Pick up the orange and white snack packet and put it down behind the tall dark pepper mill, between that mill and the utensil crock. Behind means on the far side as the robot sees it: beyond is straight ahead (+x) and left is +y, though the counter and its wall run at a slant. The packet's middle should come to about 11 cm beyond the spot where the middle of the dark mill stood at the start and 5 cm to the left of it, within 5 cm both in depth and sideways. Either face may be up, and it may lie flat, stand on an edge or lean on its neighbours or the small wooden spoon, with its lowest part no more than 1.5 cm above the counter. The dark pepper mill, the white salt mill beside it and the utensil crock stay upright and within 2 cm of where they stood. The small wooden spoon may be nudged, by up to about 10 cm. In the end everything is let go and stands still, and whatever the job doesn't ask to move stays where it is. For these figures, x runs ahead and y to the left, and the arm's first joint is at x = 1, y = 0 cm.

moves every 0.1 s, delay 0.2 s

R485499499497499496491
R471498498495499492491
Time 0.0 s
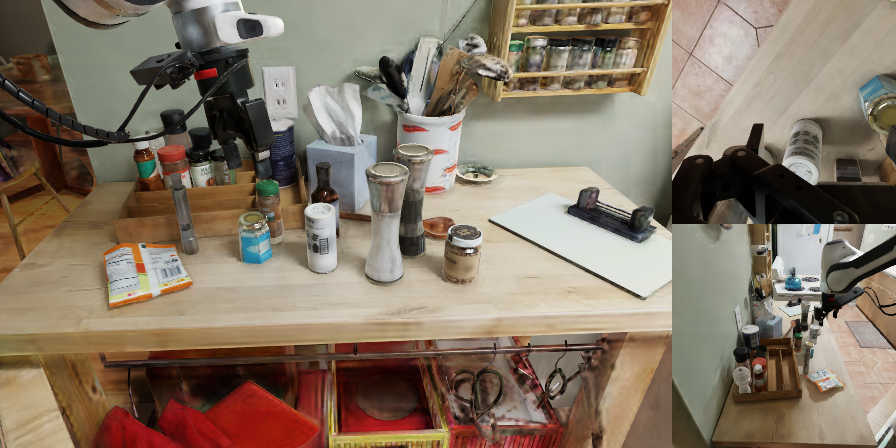C529 R469565402515598488441518578088e373460335

R470497497495499492494
R461495496494500490491
R457494493493500488491
R452494491492500486491
R463495490493500489500
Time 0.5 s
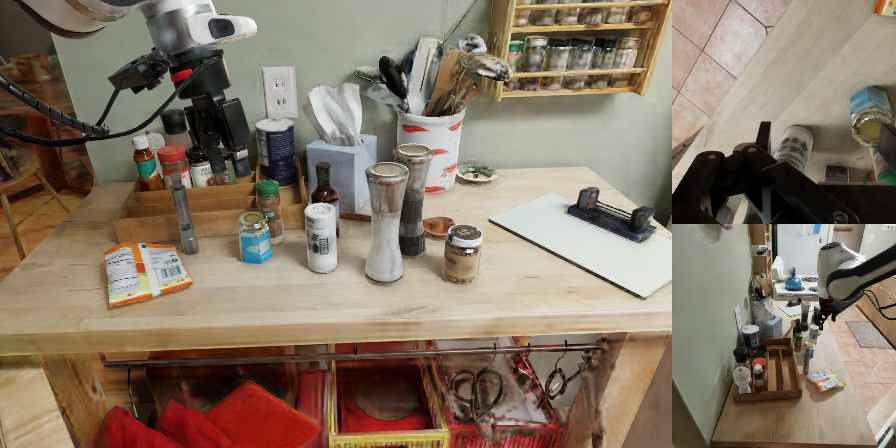C529 R461566404521596484440526576076e369461333

R463496490493500489491
R462497490492501488491
R457499492491500487491
R466498493493500489500
R466499495493500488491
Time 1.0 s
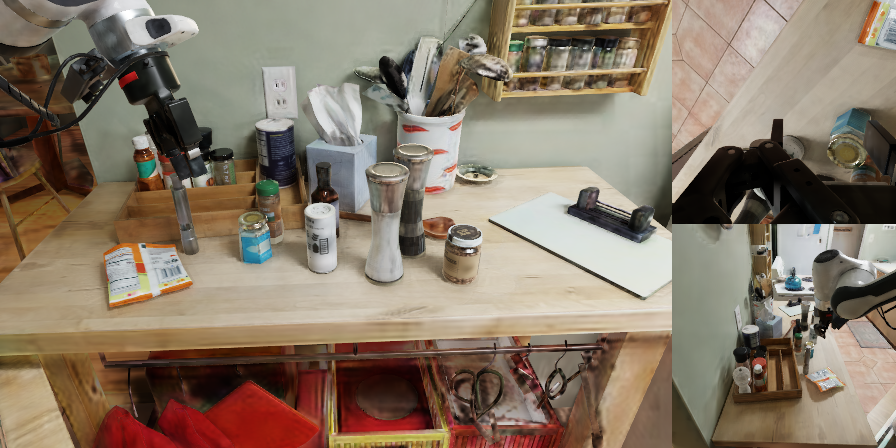C529 R446566405534591476443540572061e359462329

R466500496493501487491
R461502498491501486494
R470501497493500489500
R470503500493500488492
R470505503493500488491
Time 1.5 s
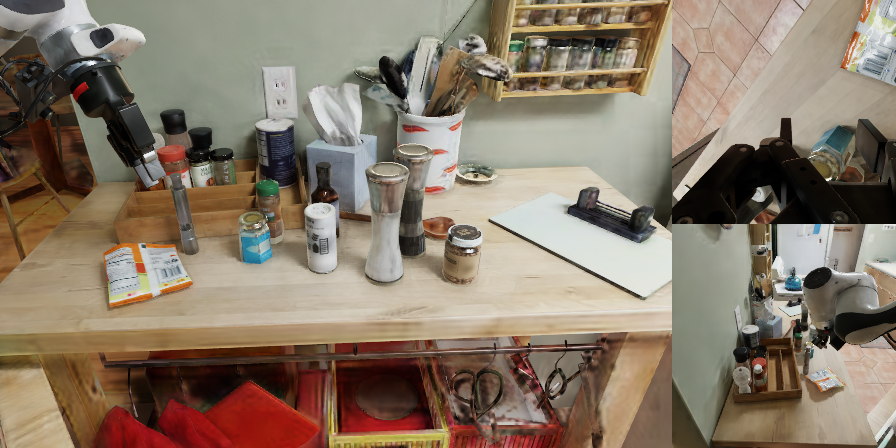C529 R431568406545584469447553566051e354463328

R465508507491500486494
R473506506493500489500
R472508510493500489500
R471509513493501489500
R466512516491501488500
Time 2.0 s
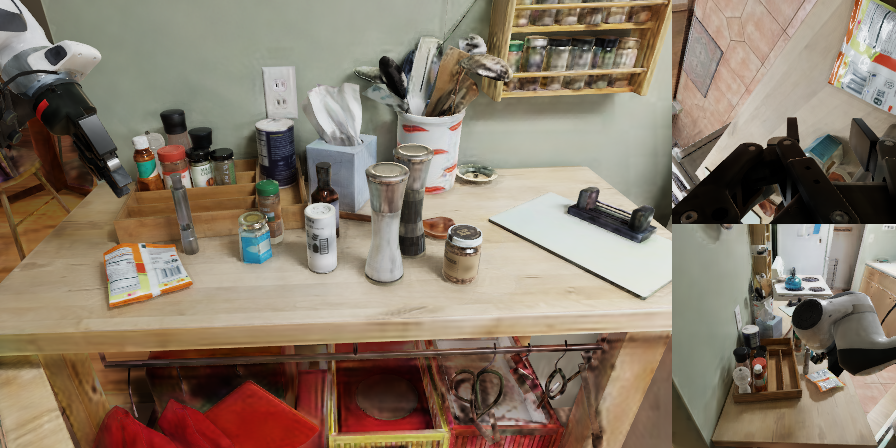C529 R419571408556574464454564561043e352464330

R474510515493501491500
R474514517493501491500
R477516517493502491500
R476518517493502491500
R476519517494502493500
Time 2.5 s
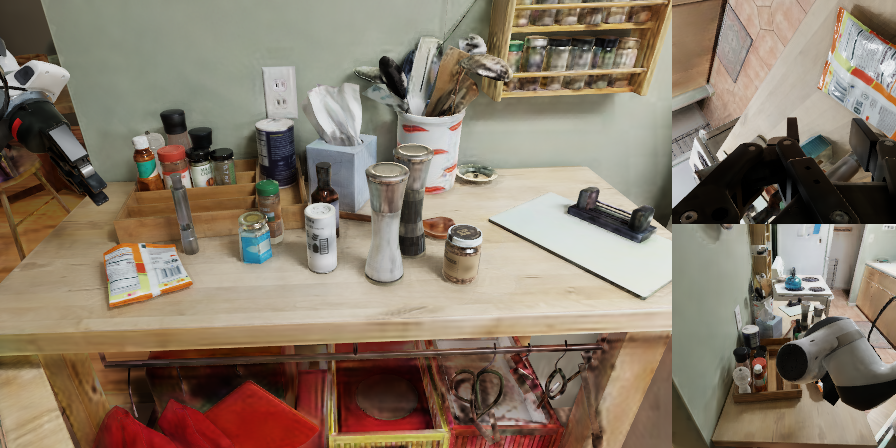C529 R408575412567563460462575554043e359462341

R480519516495502495500
R484517514496503497500
R486515512497502498500
R488511510498502498500
R491507508498501497500
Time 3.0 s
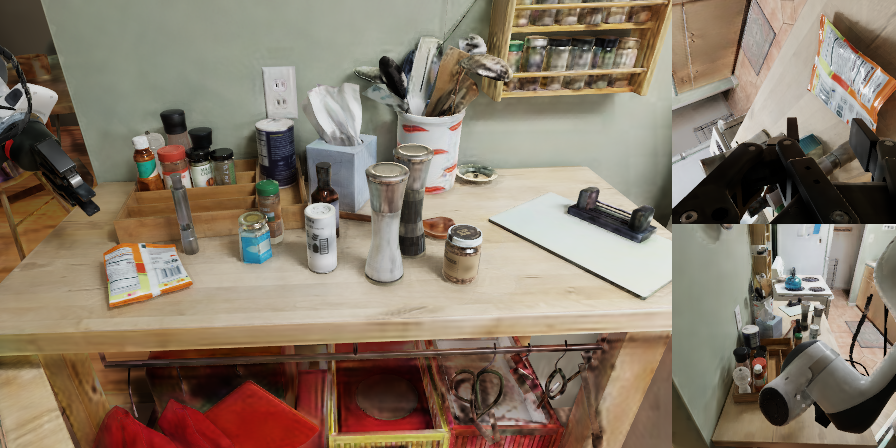C529 R400582416573553456469582548043e378466361

R493505507498501496500
R494504507499501496500
R494504507499501496500
R496502506499501497500
R498500504499501497500
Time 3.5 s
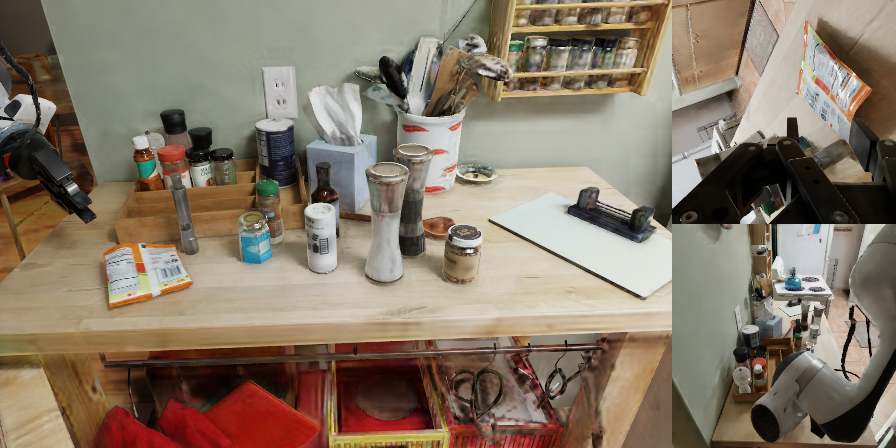C529 R396586418573551455471584546043e385470370

R500498503
R502497503
R502496503
R502495503
R501496502
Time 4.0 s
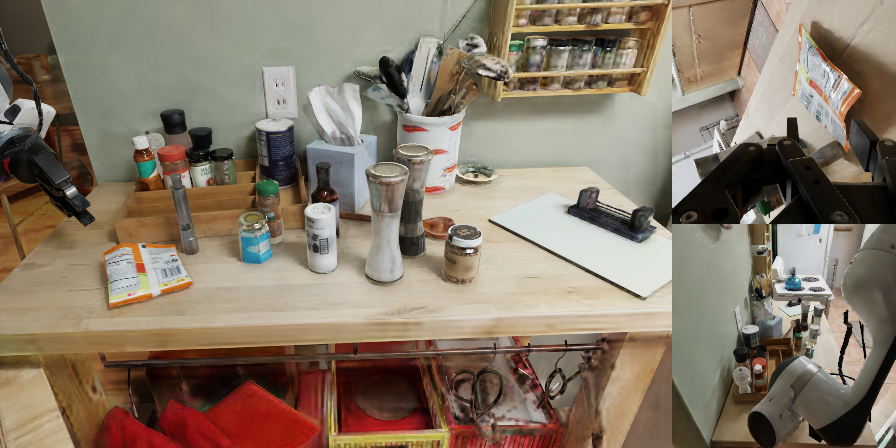C529 R395587419574550454472584546043e387472373

R500498501
hold
hold
hold
hold
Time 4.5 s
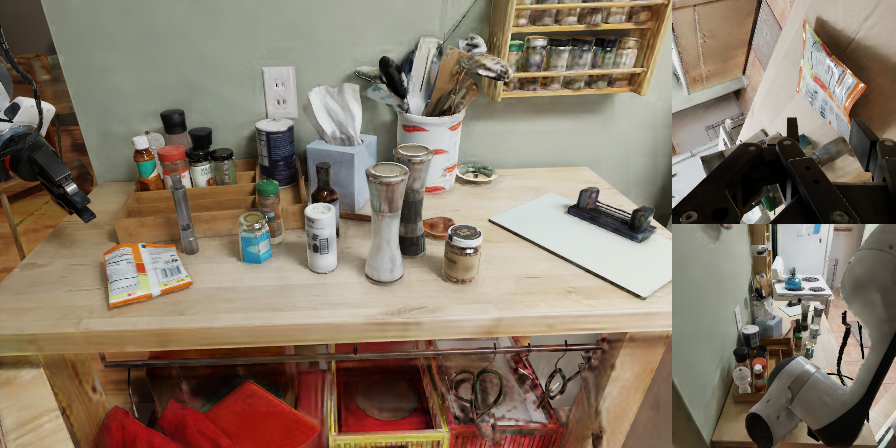C529 R396586419574548453474585546043e387473374

hold
R502513498
R503527496
R507540492500499501500
R509547490
R507540491500498502500
R510533490
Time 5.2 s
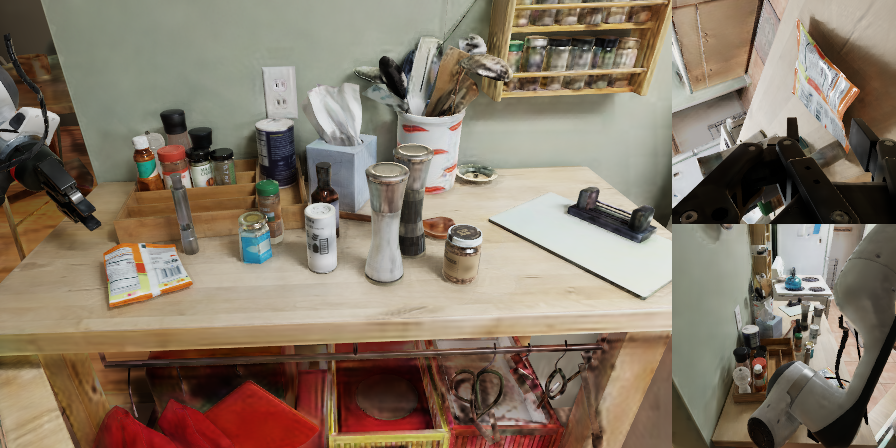C529 R397592418575547453475586545043e389475378

R511525490
R512520490502499502500
R510515491502499502500
R509512492502499502500
R508510492502499503500
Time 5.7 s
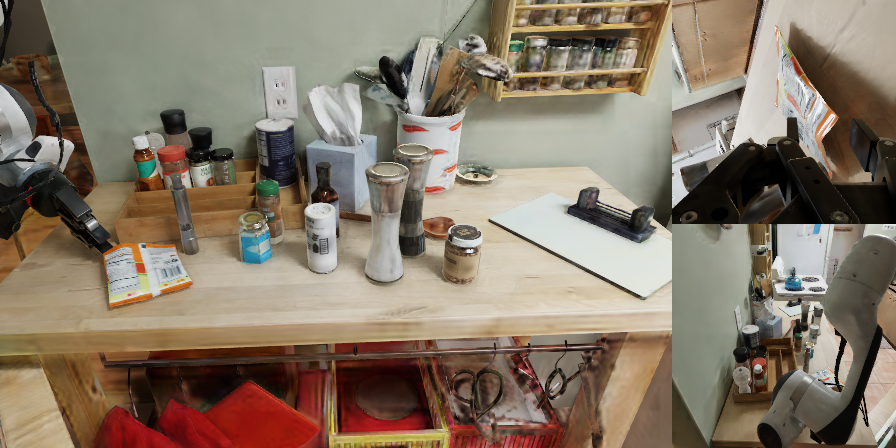C529 R402601415576546453475586544043e393480382

R508509492502499503500
R509509492502499503500
R508507492502500503500
R506506494502500503495
R504504495502499502495
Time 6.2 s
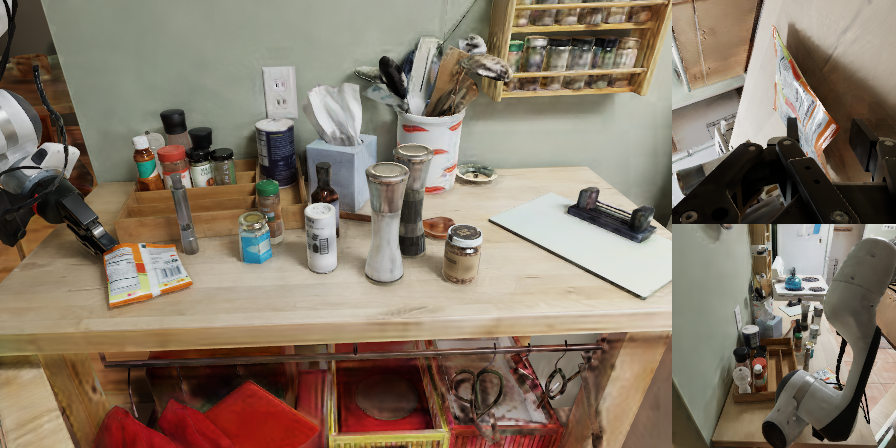C529 R405604414576546453475586544043e394480382

R503503496503499502500
R502503496502499502500
R501503496502499503500
R502501497
R502499498
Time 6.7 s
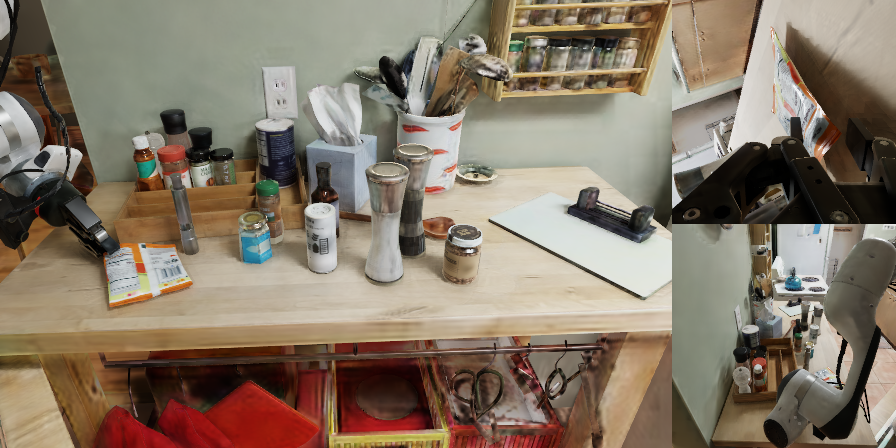C529 R405605413575546453474586544038e394480382

R501498499
R500498500
R499499501
R498499500
hold
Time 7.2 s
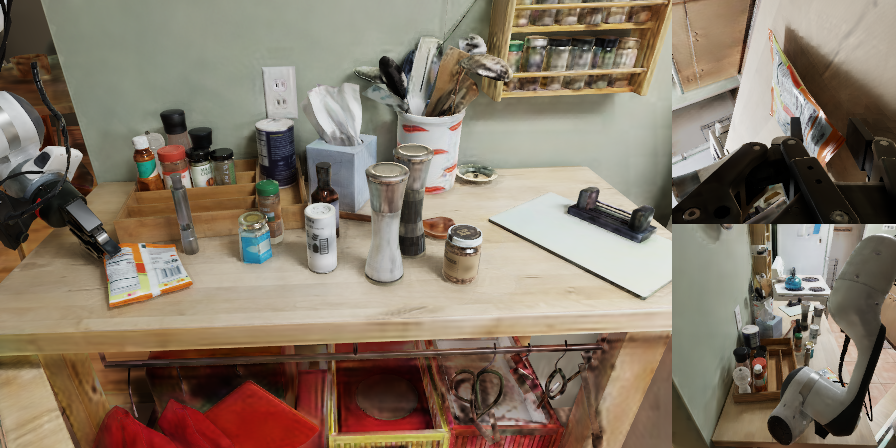C529 R406605412575548455473585546038e394478380

R498499498499500500487
R497498497499500500487
R498498497499500500465
R498498497499501500474
R498498498499501501476
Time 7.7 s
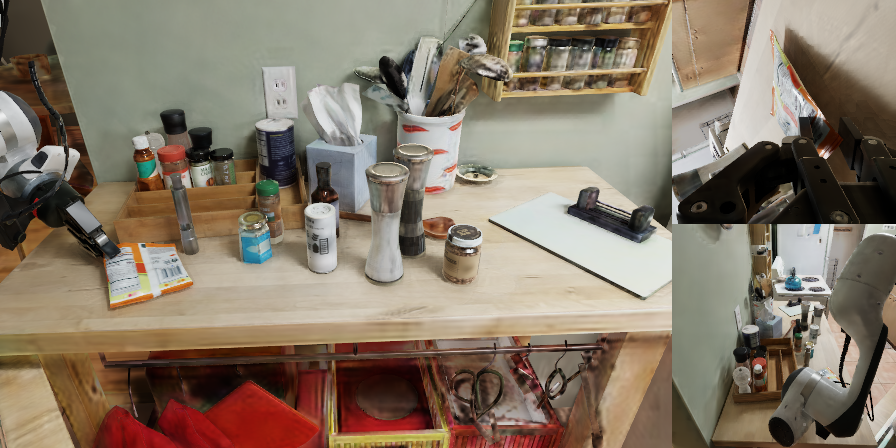C529 R406605412576548456473585546025e393477379

R498499498499501501484
R498499498499501501489
R498499498499501501490
R498499499499501501490
R498500499
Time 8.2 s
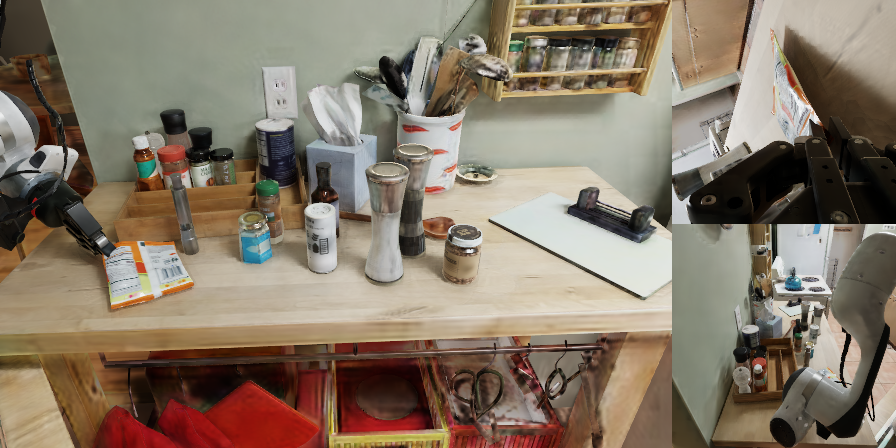C529 R406604411576548456473585545011e393477379

R498500499
hold
hold
hold
hold
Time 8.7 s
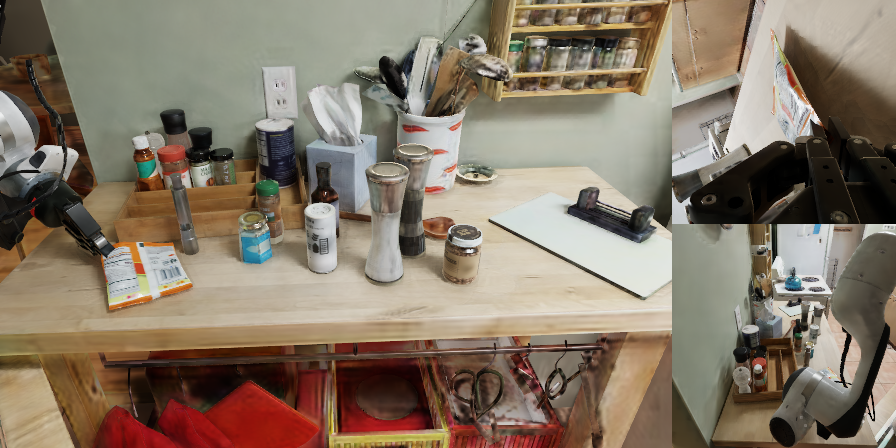C529 R405604411575548455472585545010e393477378

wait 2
R497489496
R494479490
R492461483
R492446476
R497434473501498497493
R502425471502497496493
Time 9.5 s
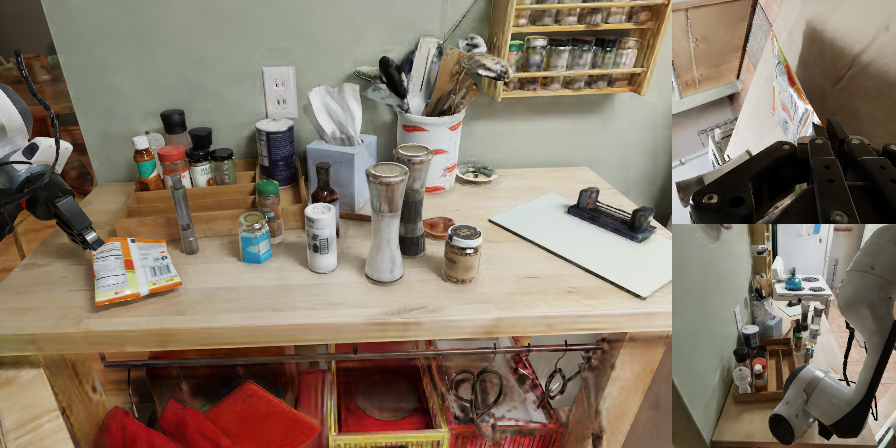C529 R402599409573550453471585545007e388473373

R513421474502497495493
R524416478504497494493
R525432487505497493493
R532433493506497493493
R536438495504497495493
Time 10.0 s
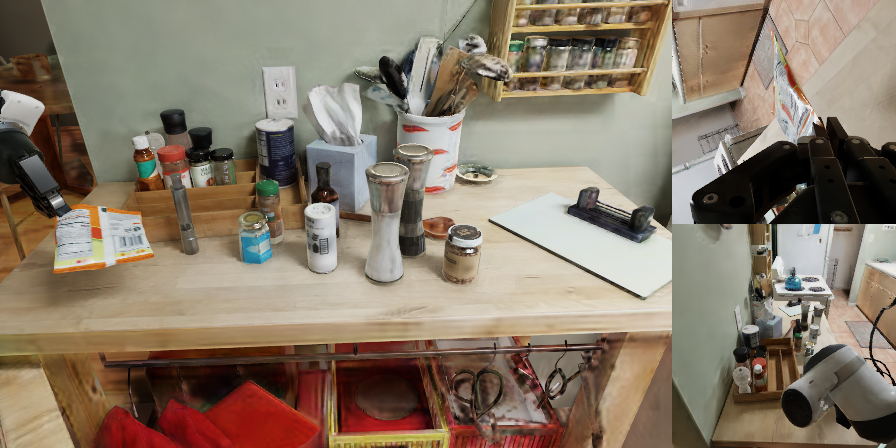C529 R401577400571550451470585542007e363463347

R547444499502498498493
R555450504
R556461509500497500493
R554471512499495500493
R551477515498494501493
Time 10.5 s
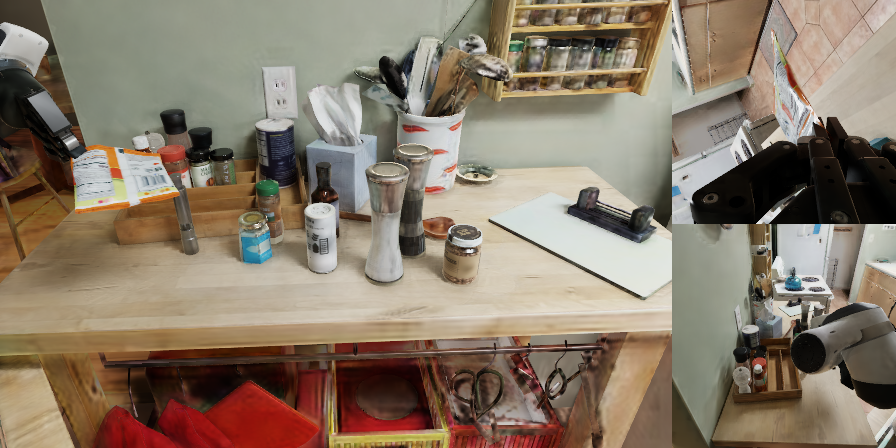C529 R413557400574550454472584546007e348465327

R536484512498495501493
R536486514498494501493
R539486516498492502493
R546484518498491502493
R537487513498494501493
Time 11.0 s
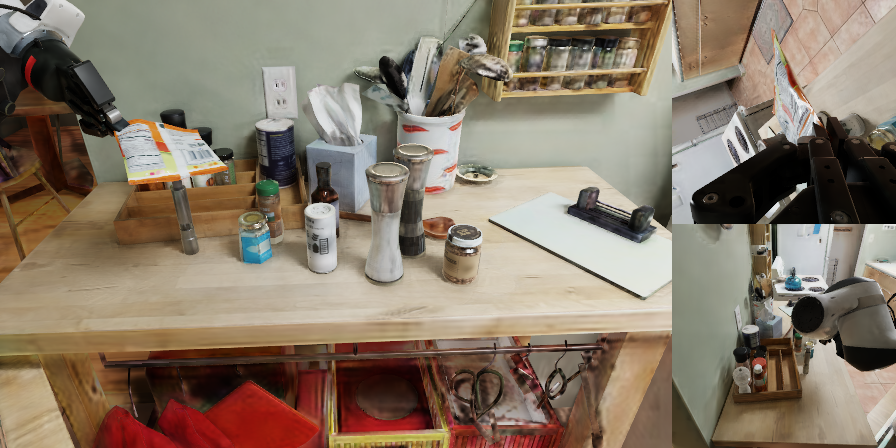C529 R428549404574553459466583545007e348465326

R539488513497494502493
R541489516497493502493
R547489519497491503493
R538494515497494502493
R540496516497494503493
